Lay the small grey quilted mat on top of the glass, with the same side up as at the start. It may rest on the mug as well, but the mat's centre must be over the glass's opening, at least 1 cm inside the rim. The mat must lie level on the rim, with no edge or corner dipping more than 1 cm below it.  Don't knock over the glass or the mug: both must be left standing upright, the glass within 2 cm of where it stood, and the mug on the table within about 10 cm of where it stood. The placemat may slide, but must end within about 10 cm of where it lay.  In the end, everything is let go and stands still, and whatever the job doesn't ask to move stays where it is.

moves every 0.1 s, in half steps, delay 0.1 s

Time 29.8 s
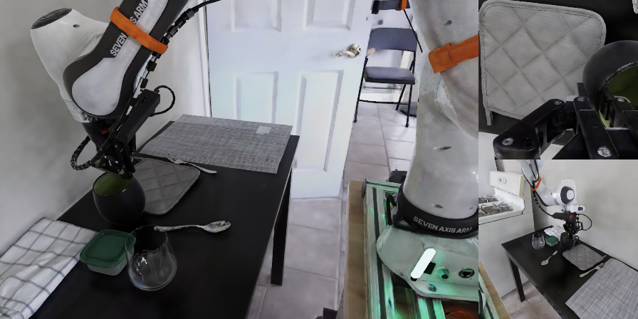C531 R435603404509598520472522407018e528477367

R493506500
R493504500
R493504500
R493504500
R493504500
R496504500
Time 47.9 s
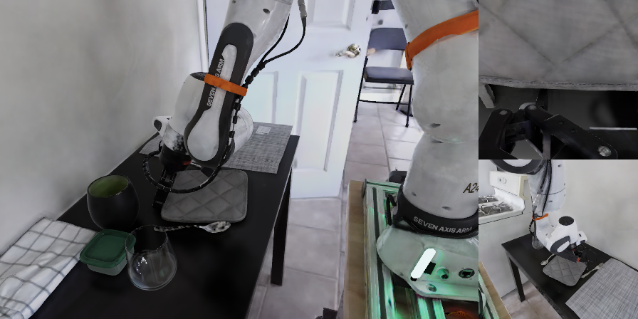C531 R446630414458591500500500400089e535486400

hold
R496498502
R496498502
R512498500500500496500
R527500498501500491500
R546502497500500484500
R562504498501502479500
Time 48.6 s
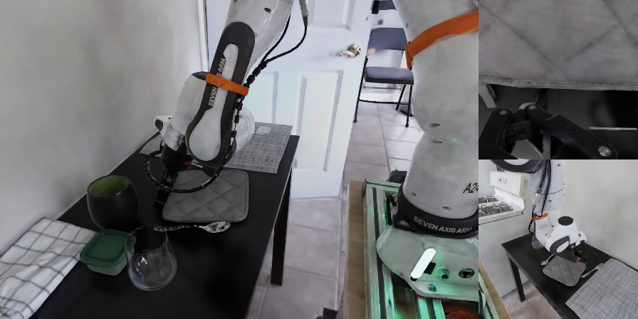C531 R448630414459591500500500400089e536484400

R573504500499502474500
R578502498501502471500
R580502495501500468500
R581502493501500468500
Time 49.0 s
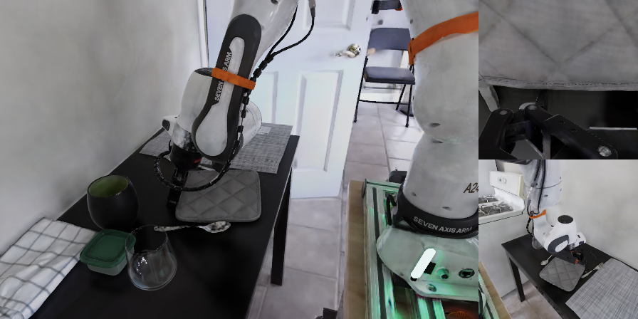C531 R457630415469595500500500400089e538480397

R582502491501502468500
R581502493500504469500
R581504493500504469500
R580504492498504468500
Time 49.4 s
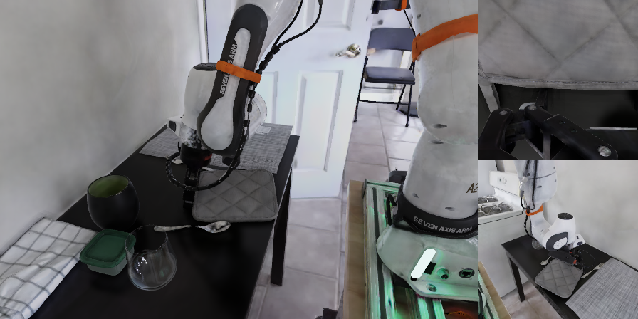C531 R468630414481598501501501400089e540476392

R580504492498504468500
R578504491500504469500
R568502492501504475500
R561502492501504479500
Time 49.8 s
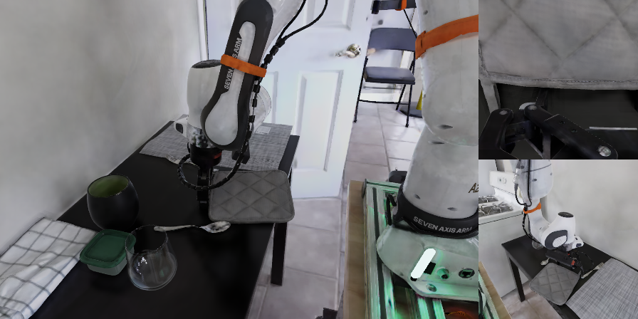C531 R478631414493600500501500400089e541473389

R545502495500504484500
R534502497500502488500
R520480498501502491500
R510458499502502492500
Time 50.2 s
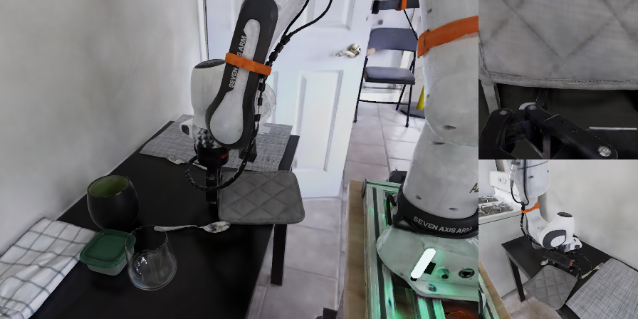C531 R483631413497600500500500400089e543471386

R532432486514506492500
R554414472524510491500
R575416457531514491500
R585422444536514491500
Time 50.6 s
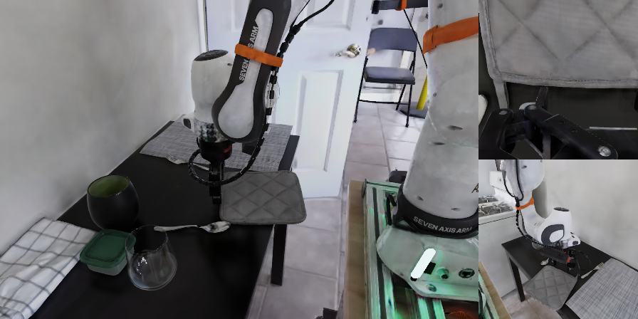C531 R486624412500600506498506400089e547467381

R583432447534516495500
R585446453536516494500
R586458458541518494500
R565468474535516496500
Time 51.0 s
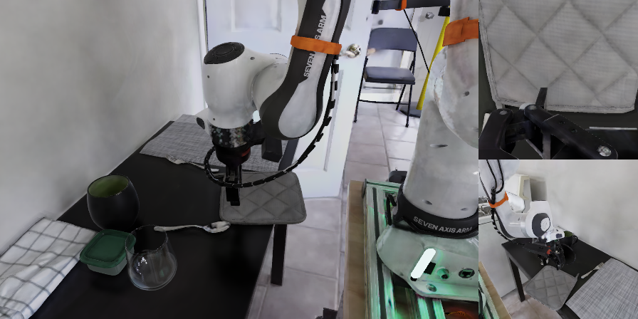C531 R501617402505597524493524403089e559460370

R560478473536516498495
R561486476539516498495
R552490480536514498500
R552492475538512499500
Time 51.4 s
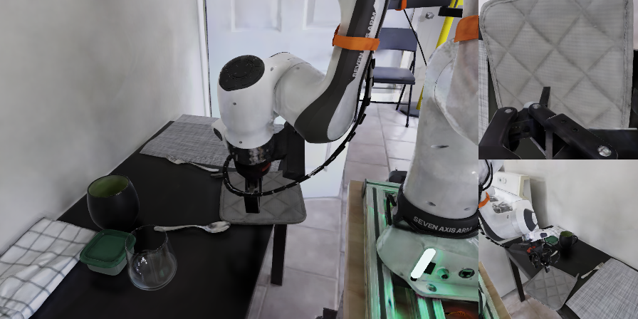C531 R512616396511592538487539409084e564458366

R549492476538512499500
R546492479538510499500
R524490487529506501500
R517488491526504504500
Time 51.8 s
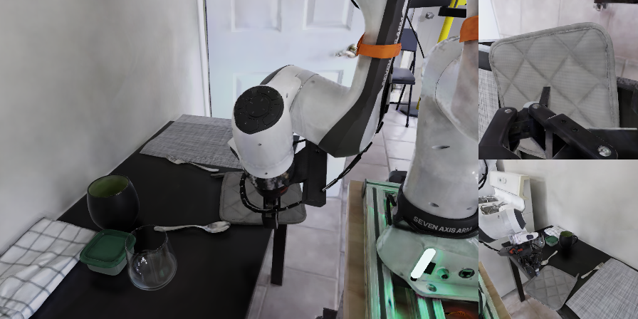C531 R520617392515586548484551415084e564457363

R511490497523504505500
R509490496521504503500
R508492495521502503500
R503494495520502502500
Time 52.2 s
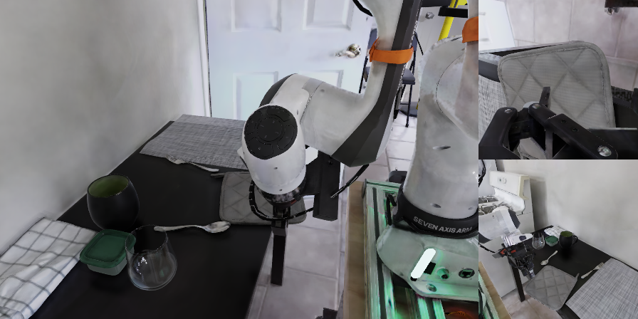C531 R526617390517581556482558421084e564458361

R501496494517502503500
R499498495515502502500
R500498493515504502500
R500498493513504501500
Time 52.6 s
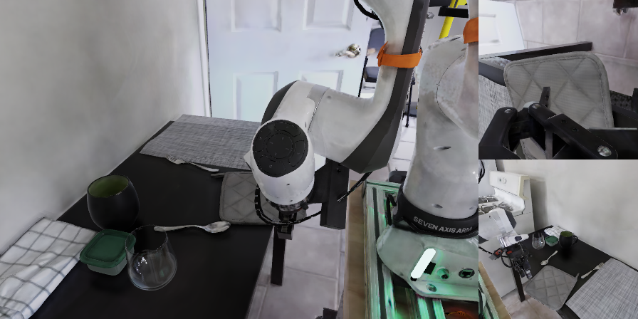C531 R528617389517578559481562424084e563458360

R496498495512504500500
R490496497509502501500
R487496499508502502500
R484496500506502501500
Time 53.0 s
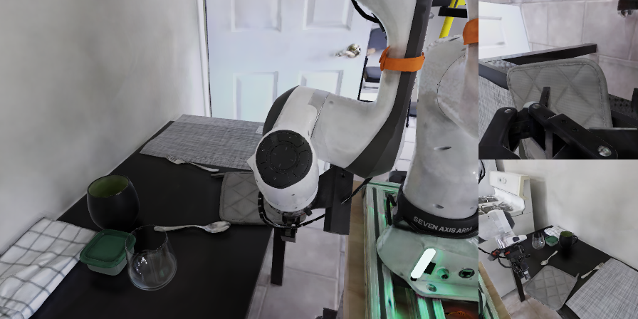C531 R529617388518577561481564426084e562458359

R484496500506502501500
R484496500506502501500
R482496499
R484498500
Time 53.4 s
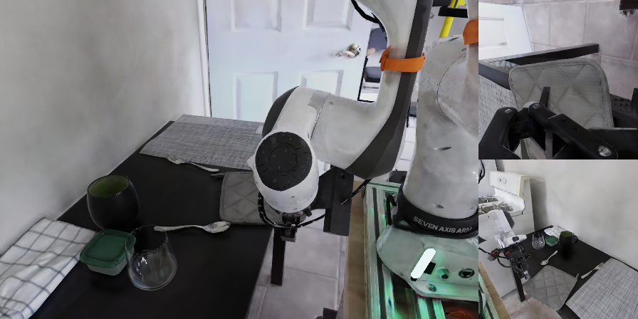C531 R529617388518576563480565427084e561458359

R488500500
R495502501
hold
hold
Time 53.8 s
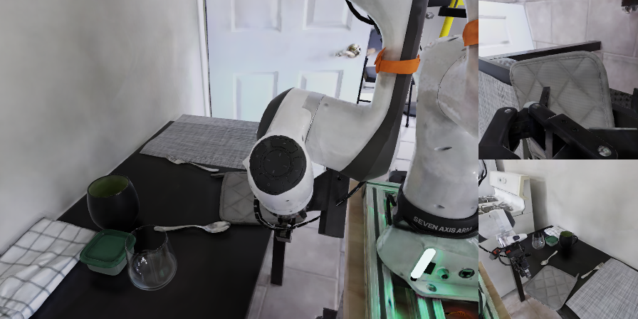C531 R527617388518575564480566428084e560458358

hold
hold
hold
R506522518
R513548533499498502500
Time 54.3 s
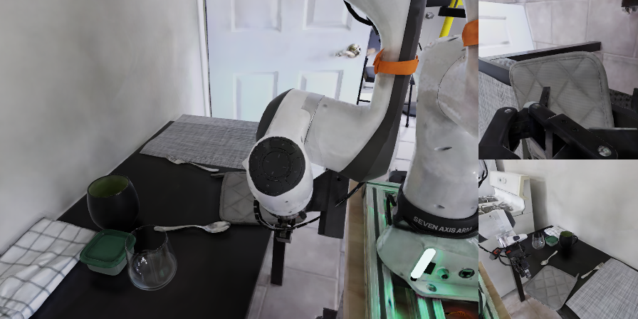C531 R527617388519575564480566428084e558459359

R513546533
R514562539
R512570538493500500500
R507566535492500502500
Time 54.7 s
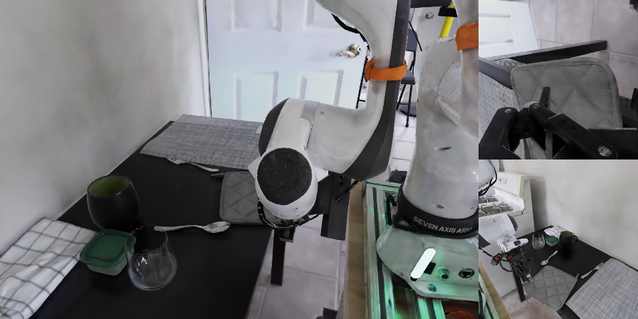C531 R529622394517573566480568430084e551462361

R510562530491502499500
R506548518491502499500
R504536509490500501500
R500526500490500501460
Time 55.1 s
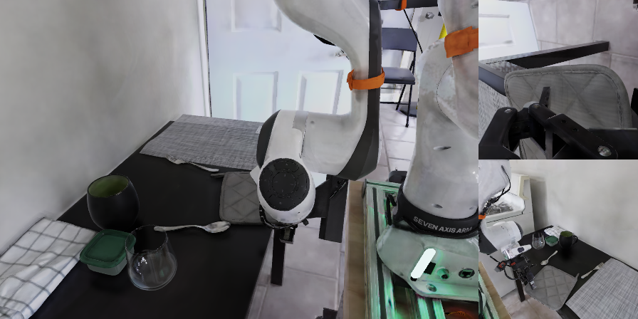C531 R530628398518573566480569430084e544465363

R500518493490500501460
R498514487490500501460
R499512483492500502460
R501512479492500502460
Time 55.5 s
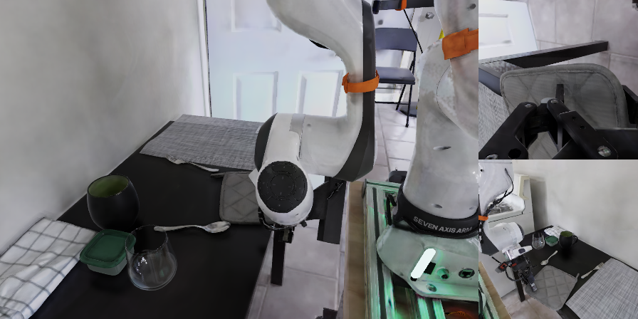C531 R530629398518573566480568430054e542466364

R500512477492500502460
R502512478493500500460
R501512479491498499463
R502490480508498495465
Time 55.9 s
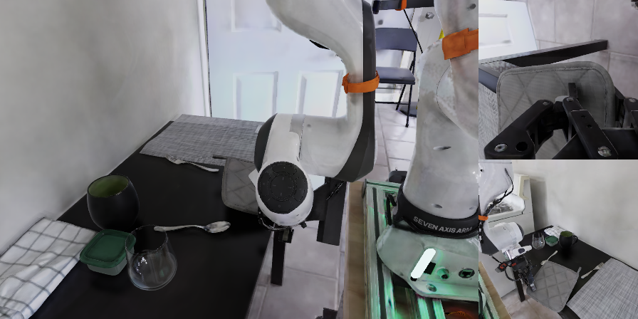C531 R530629398518573566479568430035e542466363

R501466482522498490465
R500436484534498486467
R496414484540496484470
R492398486542494485474
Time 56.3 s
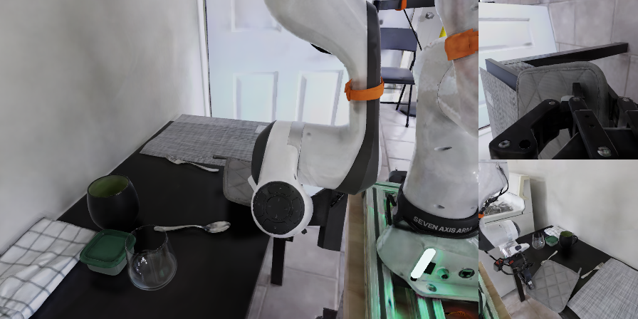C531 R531621397523559578482581444021e542466358

R490390489542494485479
R492392490542496485484
R492398493541498483489
R496410495544498482493
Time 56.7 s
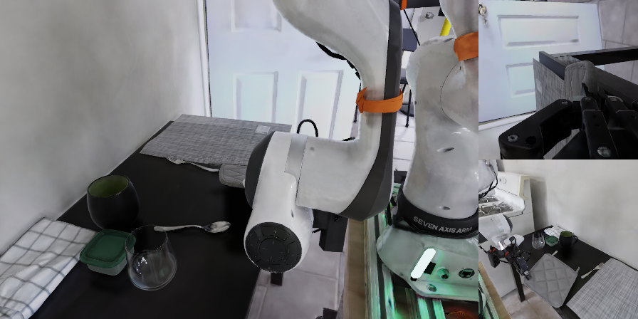C531 R531607396524539589487592463007e544466352

R496420500546500481494
R491444492546494481494
R483466482547490484494
R465488460532480489494
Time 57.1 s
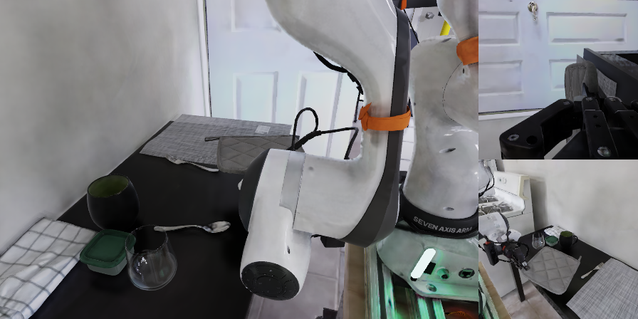C531 R530592396524512596496599489004e540469346

R449504441520470494500
R457508451509476496500
R449504448505476499500
R443502447502476501496
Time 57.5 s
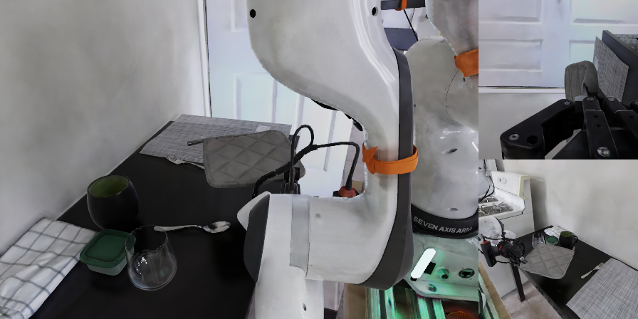C531 R525592388513503599500600497004e534474340

R439502447500476500496
R430502439500472500496
R424502436501470498496
R427504439499470497496
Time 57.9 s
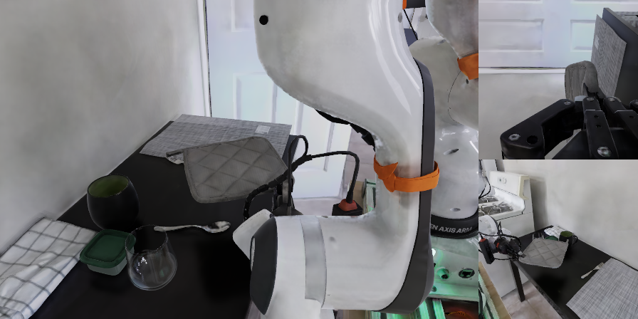C531 R516592378499503600498600497004e535475335

R426504437500470496496
R424504436500470496496
R428504438501472494496
R427504435503470495496
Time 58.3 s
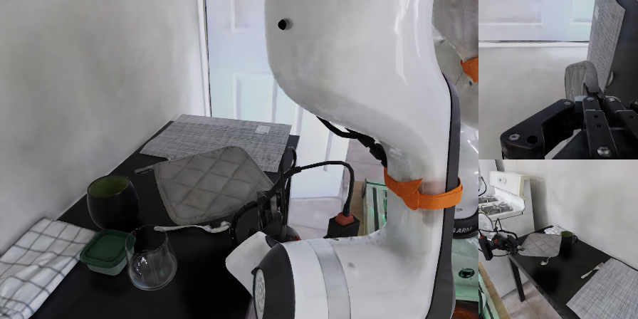C531 R507592368486503599498600496004e535477330

R424506433503468495496
R429506436502470497496
R431508437502472497496
R435510442500474496496
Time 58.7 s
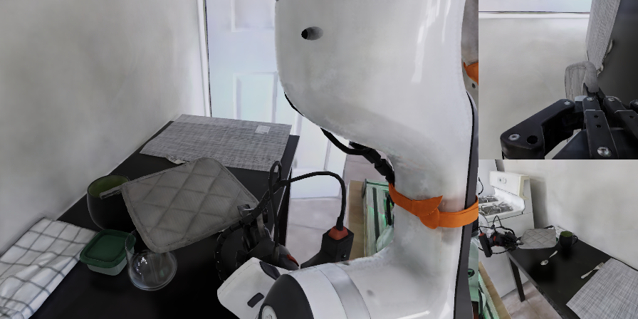C531 R499592358472503596499600497004e536478327

R439510449501478494496
R448510459503480495496
R456510469503484495496
R462512475503484495496
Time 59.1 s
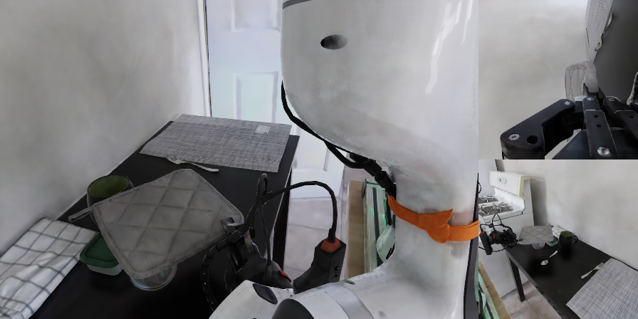C531 R492593351463503593499600496004e536479325

R467514478503484495496
R469514481503484495496
R473514483502484497496
R473514483502484497496
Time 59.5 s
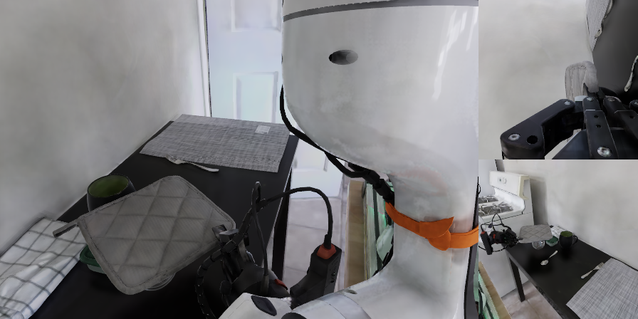C531 R489594349458503590500600497004e535480323

R473514483502484497496
R476514486502486497496
R480512490500490496496
R484510495500492496496
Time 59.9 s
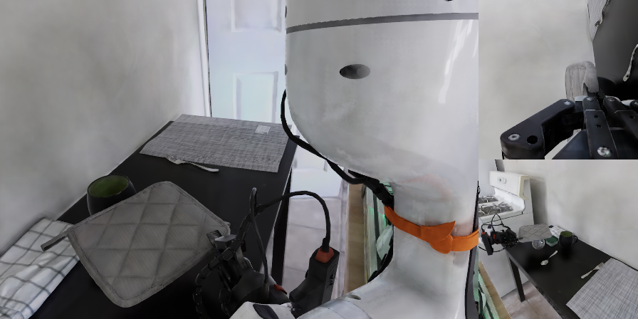C531 R488595347453502588500600498004e535481322

R485508498500494496496
R487508499500494496496
R487508499500494496496
R490508501
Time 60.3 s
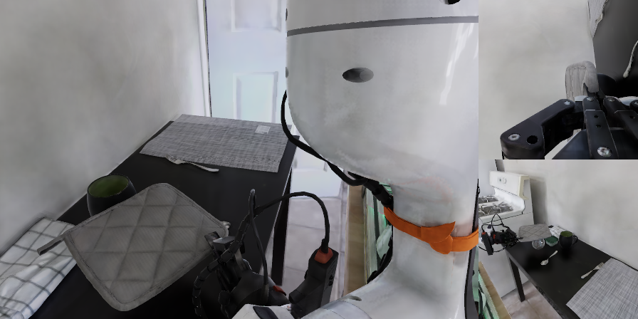C531 R487595346452502588500600498004e535481322

R493508503
R497506505
R499506506
R500504504
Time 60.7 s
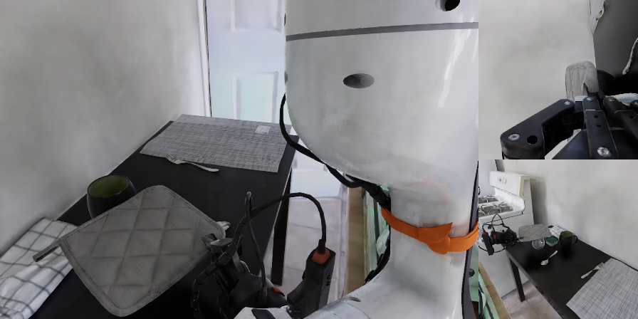C531 R486595346450502587501600499004e535482322

R500504504
R501502503
hold
hold
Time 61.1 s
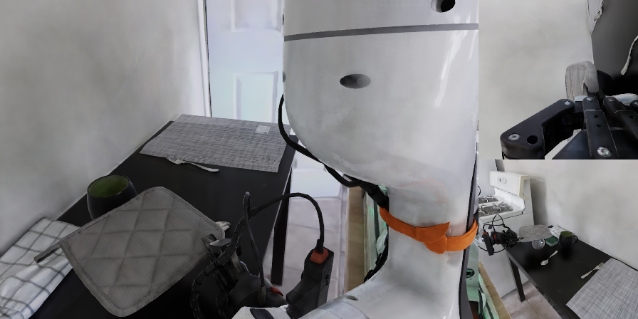C531 R486596346450503587502600498004e535482322

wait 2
R498500515
R495500523
R494502529
R494506525
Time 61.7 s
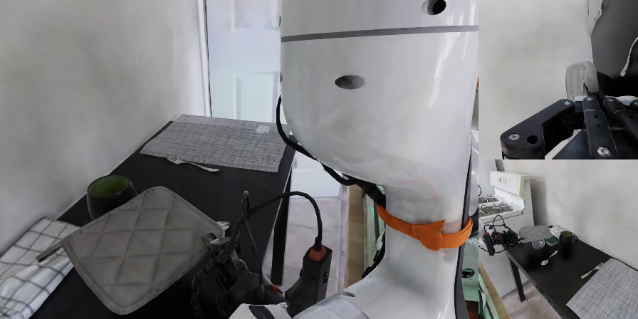C531 R485597348450503587503600498004e534482323

R497508517
R498512511
R500510504
R501514503
